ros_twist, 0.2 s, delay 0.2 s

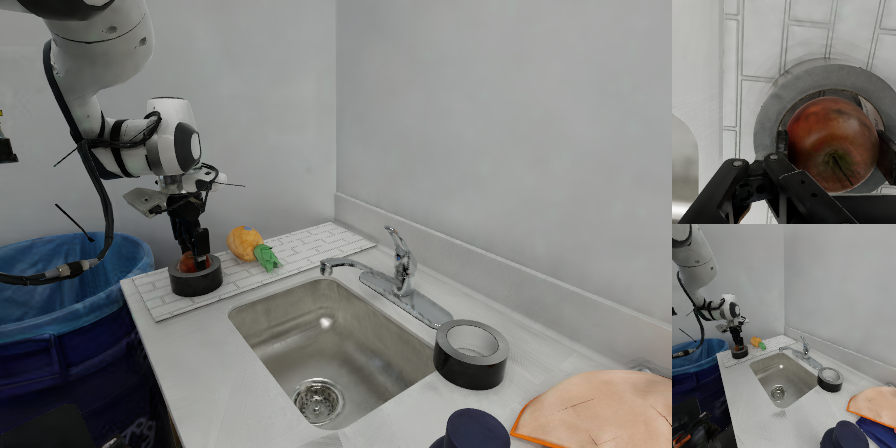R 479 424 63, 0 0 -100, 4 100 0, 63. Camera 165 -341 455, 65 66 -37, 71 -70 -1

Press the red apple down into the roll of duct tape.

twist: {linear: {x: 0.000, y: 0.000, z: 0.000}, angular: {x: 0.00, y: 0.00, z: 0.00}}
gripper: {position: 0.076}
